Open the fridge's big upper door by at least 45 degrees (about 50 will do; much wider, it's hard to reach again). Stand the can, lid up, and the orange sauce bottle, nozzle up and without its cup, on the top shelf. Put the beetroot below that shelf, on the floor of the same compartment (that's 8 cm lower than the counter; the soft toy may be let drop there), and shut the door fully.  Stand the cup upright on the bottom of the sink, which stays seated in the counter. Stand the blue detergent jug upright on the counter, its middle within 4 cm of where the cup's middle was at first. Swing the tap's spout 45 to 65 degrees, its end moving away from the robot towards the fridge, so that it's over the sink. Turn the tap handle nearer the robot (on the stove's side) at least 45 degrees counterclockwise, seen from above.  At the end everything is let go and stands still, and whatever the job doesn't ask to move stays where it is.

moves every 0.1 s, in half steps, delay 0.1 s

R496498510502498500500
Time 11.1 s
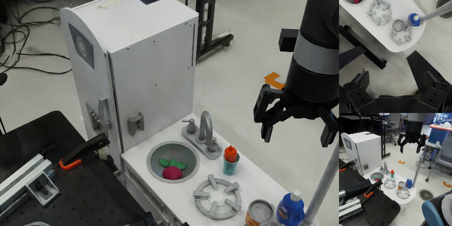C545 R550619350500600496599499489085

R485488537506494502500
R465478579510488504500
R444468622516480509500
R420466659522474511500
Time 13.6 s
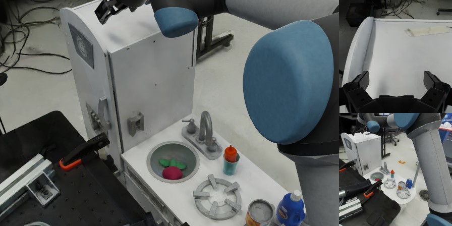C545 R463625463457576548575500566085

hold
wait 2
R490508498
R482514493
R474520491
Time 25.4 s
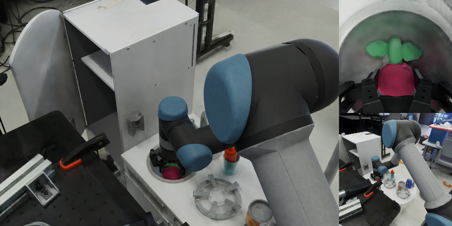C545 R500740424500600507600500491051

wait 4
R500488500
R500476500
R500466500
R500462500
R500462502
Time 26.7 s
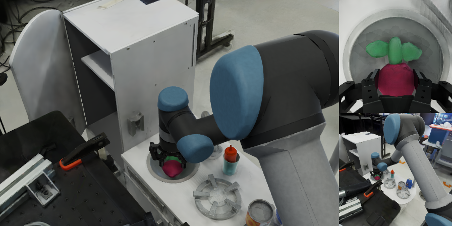C545 R500730424501600507600500491051

R500466502
R500460502
R500460502
R500462502
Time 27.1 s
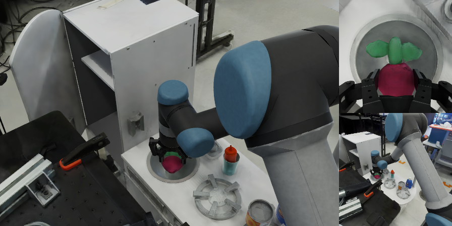C545 R500725424501600507600500491051

R500462502
R500460502
R500468502
R500480502
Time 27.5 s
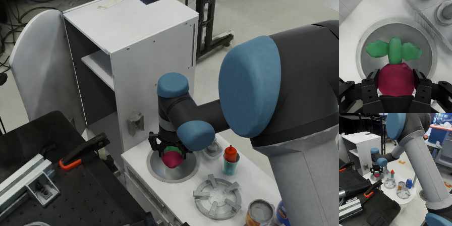C545 R500719424501600507600500491051

R500492502
R500494502
R500494502
R500494500
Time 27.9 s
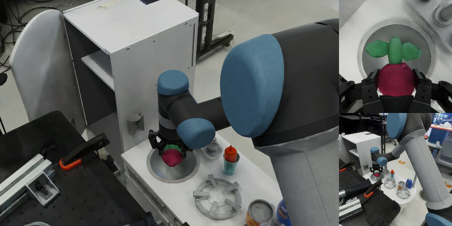C545 R500718424500600507600500491051

hold
hold
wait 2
R476502493498490502490
R415506473492468512490
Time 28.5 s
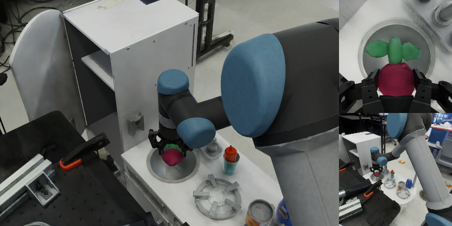C545 R500718424500600507600500492051

R336510440483440525490
R281512406479420535490
R270508386479414539490
R300504387483424535490
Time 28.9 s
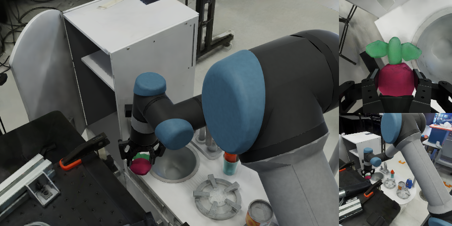C545 R466718410482598492592520533051

R363502415489448526490
R437504458496476512490
R484506487498494504490
R500508500
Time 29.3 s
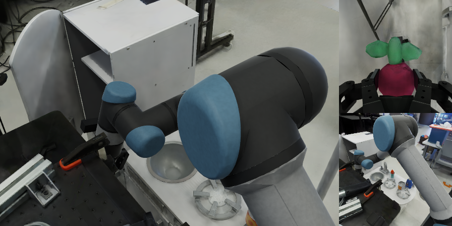C545 R449717399473595482579532552051

R500508500
R500508500
R500508500
R500506500
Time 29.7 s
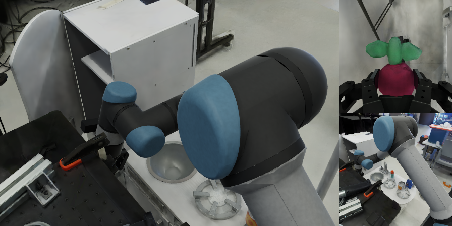C545 R449718399473595482579532551051

R500504500
hold
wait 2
R493506522508500498490
R475518577526500493490
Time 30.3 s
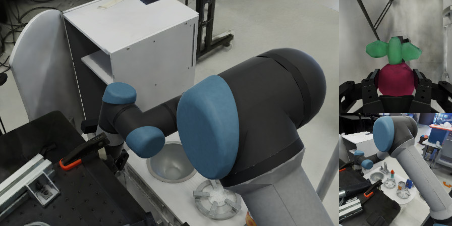C545 R449718400473595482580532552051

R455528641548500488490
R444528676563502484490
R448516664561506486490
R464506613544506490490
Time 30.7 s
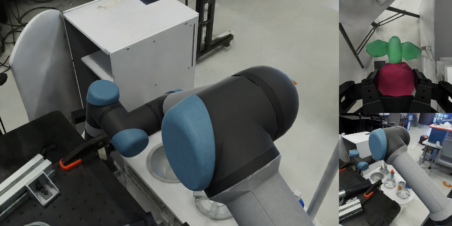C545 R440723427482597515582507557051

R482500553520504495490
R494500512
hold
hold
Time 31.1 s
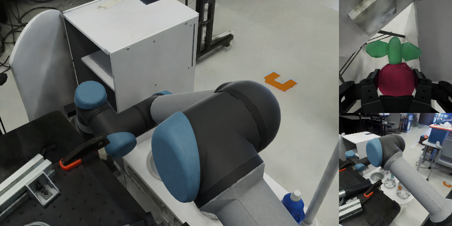C545 R438723434484596524583500556051

hold
R498504510500510500490
R495508522502520500490
R493510530502528500490
R493510530500528500490
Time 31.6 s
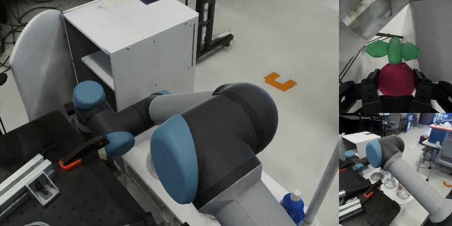C545 R437724437486596526588499548051

R491510530500528500490
R491510530500528500490
R497510530502526500490
R503510532502526502490
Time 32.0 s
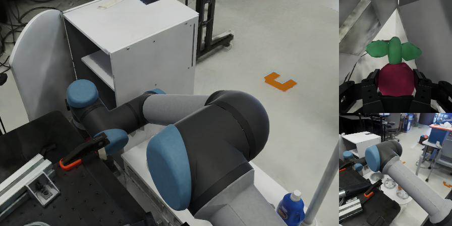C545 R436726442491595528595500532051

R507510532504524502490
R507506526502520500490
R511504522502516500490
R517504525504514500490
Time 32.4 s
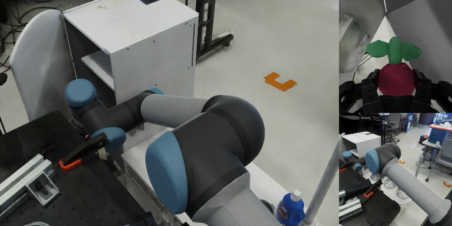C545 R437727447494595531598500519051

R523506529506516500490
R523504529506516500490
R523504529504516500490
R515502521504510500490
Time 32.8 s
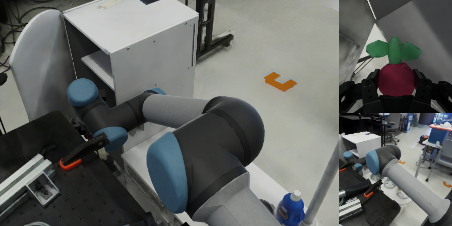C545 R440728452497594534600500510051

R515502521504512500490
R517502523506514500490
R523504527506516500490
R523504529506516500490
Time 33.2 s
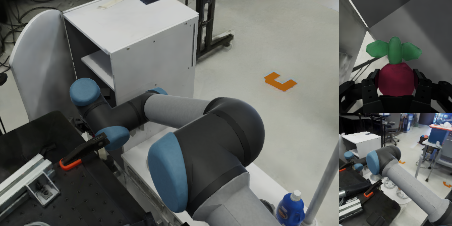C545 R443728456500593538600499502051

R521502527506516500490
R523500527506518500490
R525500525508518498490
R527498527510518498490
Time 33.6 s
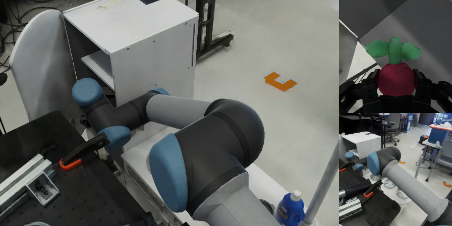C545 R447728460504591541600500492051

R527498525510518498490
R527496525510520500490
R527496525510520498490
R525496525510520498490
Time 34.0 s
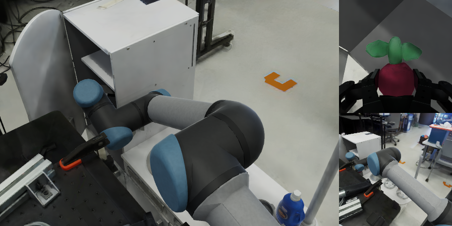C545 R452728464510588546598500480051

R521496519508514498490
R517498515506512500490
R510500508
R506500506
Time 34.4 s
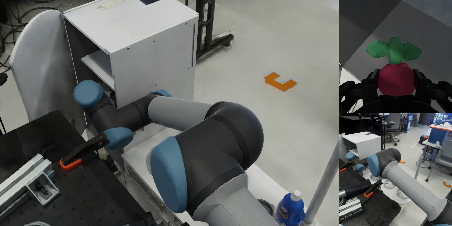C545 R454727467514586549596500472051

R502500502500500500526
R502500502498500500526
R502500502500500500526
R502500500500500500520
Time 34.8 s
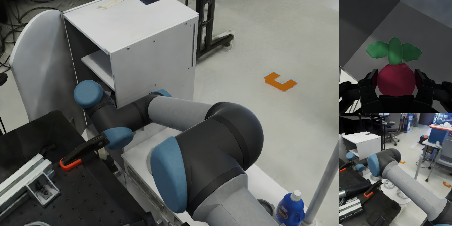C545 R455727467514587548596500472070

R502500500500500500507
hold
R498496500
hold
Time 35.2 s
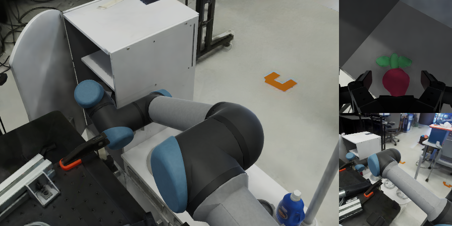C545 R455728467514587548596500472077

hold
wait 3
R490498494496492500500
R481500485494486500500
R475502477490480502500
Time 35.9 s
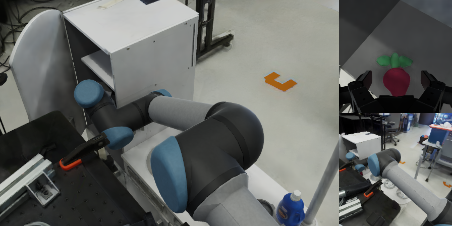C545 R454728466512587547597499476077

R473502475490480502500
R481500481492486502500
R481498483494486502500
R481498481494486502500
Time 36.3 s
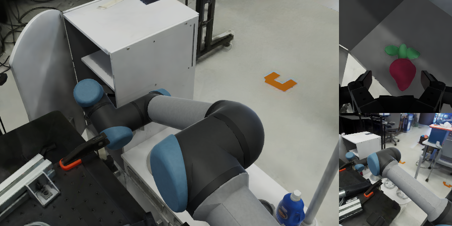C545 R450729462507590543599499485077

R475498475492480502500
R473500475490480502500
R479500479492484500500
R481498479494486500500
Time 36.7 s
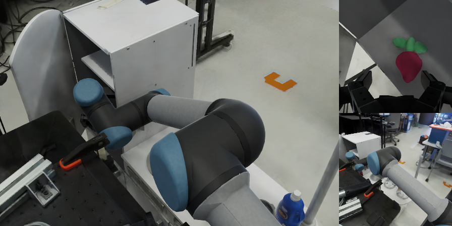C545 R446729458501592539600500497077

R481494477496486500500
R477490473494484500500
R475492473494484500500
R477492473494484500500
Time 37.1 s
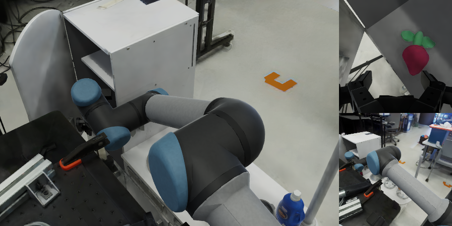C545 R442728454499593536600499506077

R481494477496486500500
R483494477496486500508
R483494475496486500508
R479494469494482500508
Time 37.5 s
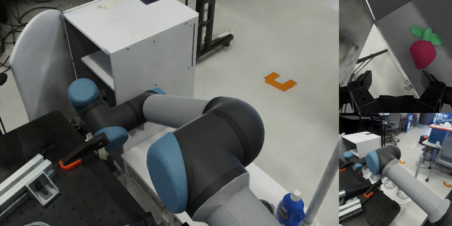C545 R439728450496594533599499515085

R479492469494482500500
R479492469494482500500
R487494480496488500500
R493492478498482500500
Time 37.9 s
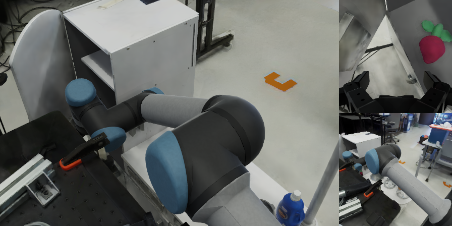C545 R436727445493595529597500525085

R499490476498476500500
R501488468498470500500
R501486470500470500500
R503488472500470500500
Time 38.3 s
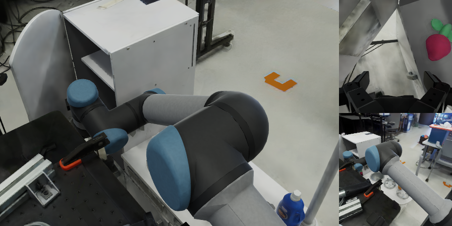C545 R436725440489596527592500540085

R503486474500470500500
R503490482500480500500
R505484484500490500500
R506478486500496500500
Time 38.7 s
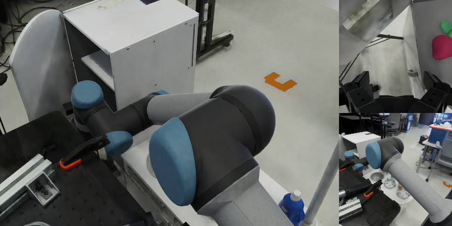C545 R436724436485596525585500552085

R507472480
R507472480500494500500
R505472480
R505470480500494502500
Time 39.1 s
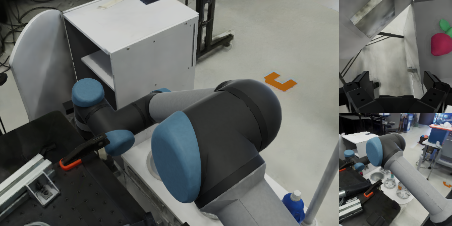C545 R438719433485596524584499554085

R505472480500496502500
R502482486
R502492494
hold
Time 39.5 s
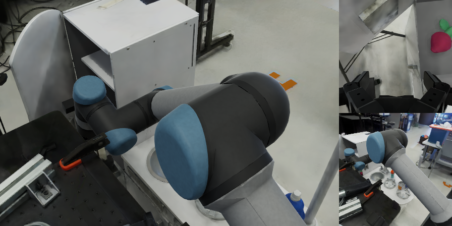C545 R439716430484596524583500556085

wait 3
R504498488494498498500
R519498459478498497500
R539494417456500494500
R556484384440502494500
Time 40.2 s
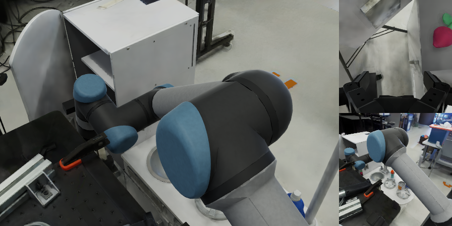C545 R442716424485598512583506556085

R561470372436506492500
R556464382442506494500
R541470417460506497500
R519484461482502499500
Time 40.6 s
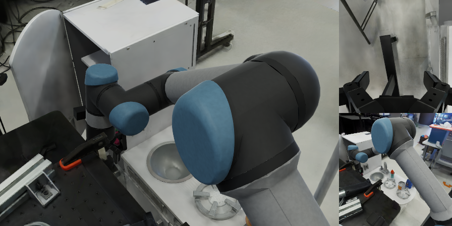C545 R451710403489597477585521549085

R506496490
hold
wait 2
R514506496498498496500
R552520488499492484500
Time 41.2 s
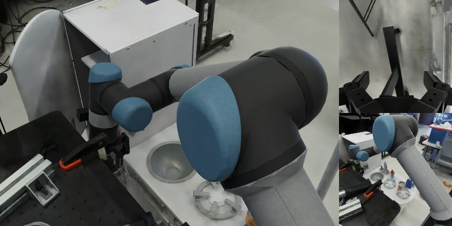C545 R452710401489596475585522548085

R607538474497482470500
R662548460494472454500
R702546445488460444500
R730532436482452437500
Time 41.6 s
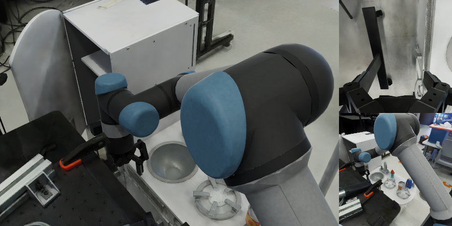C545 R477717395517595472580503561085

R743512431476444435500
R741490432468442435500
R722470438464440439500
R696458449462444447500
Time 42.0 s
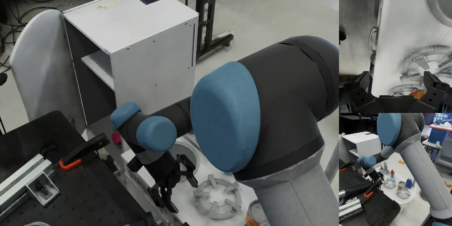C545 R520717382562573472551490586085

R657454462464450457500
R617460474469462467500
R571472484479476479500
R530488493490490490500
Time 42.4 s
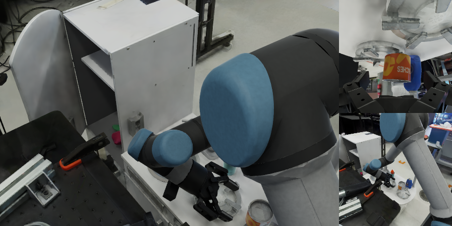C545 R544710376583551479525499597085

R508496498
R500500500
hold
hold
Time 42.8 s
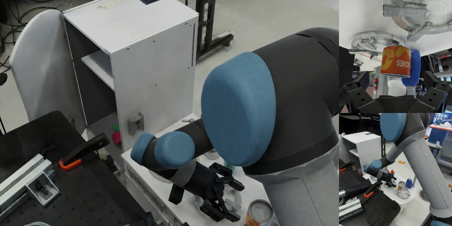C545 R545709376584550479524500597085

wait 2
R510510498
R520516495
R526522493
R526520491
R528522491
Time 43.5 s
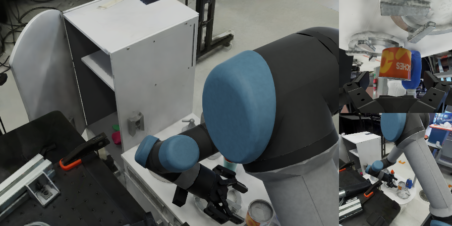C545 R548712375584550479524500597085

R530522491
R524518493
R522518493
R524520491
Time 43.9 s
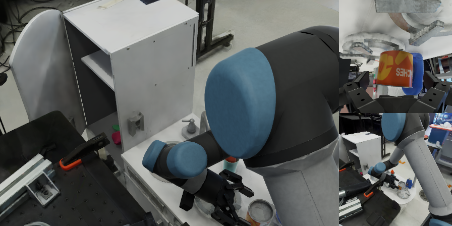C545 R552715374584550479524500597085

R530524491
R524518493
R518514493
R514510492
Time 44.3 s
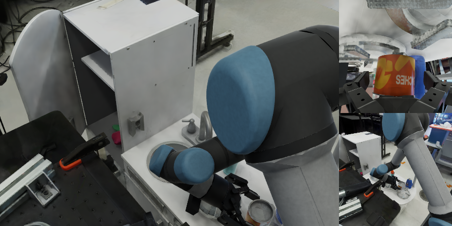C545 R556718373584550479524500597085

R512508494
R508506496
R504502498
R502500496
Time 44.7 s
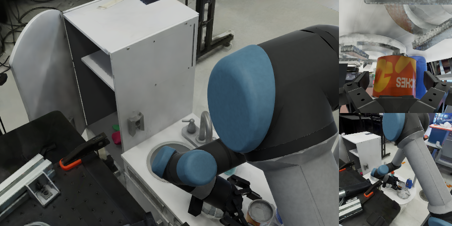C545 R557719373584550479524500597085

R502496498500500500460
R502494498500500500460
R502492498500500500460
R502490498500500500460
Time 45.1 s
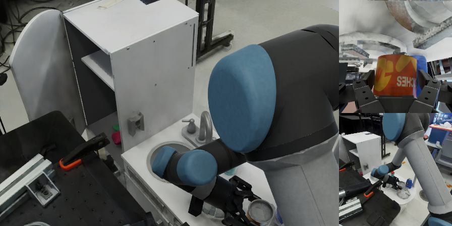C545 R558718373584550479524500597060

R502490500500500500460
R500488500500500500460
R500480500500500500460
R500470500
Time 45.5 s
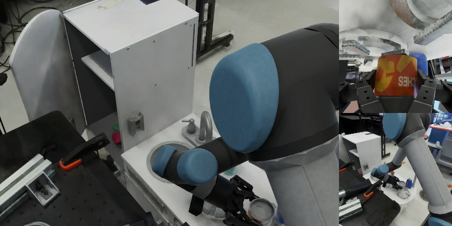C545 R558716372584549479524500597060

R500464500
R500464500
R500464500
R500464500
